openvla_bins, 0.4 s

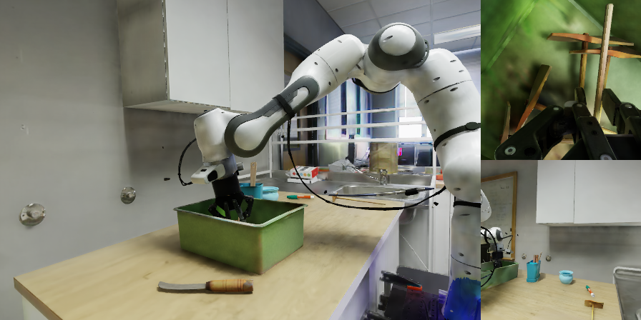R -7 200 806, 25 95 20, 97 -24 -7, 25. Camera 292, -4 -100 -6

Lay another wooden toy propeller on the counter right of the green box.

128 127 128 128 128 128 0
